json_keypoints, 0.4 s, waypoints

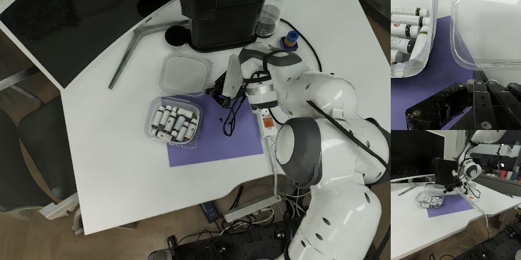R 636 4 46, 31 69 -65, 90 -43 -2, 0. Camera 182 156 1163, 28 -6 -96, -22 -97 0
{"arm": {"points": [598.3, -78.5, 124.9, 626.8, 8.3, 46.5, 644.9, -0.3, 46.2]}}

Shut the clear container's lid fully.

{"arm": {"points": [597.7, -88.6, 138.0, 632.0, 7.6, 74.2, 650.2, -1.0, 74.3]}}
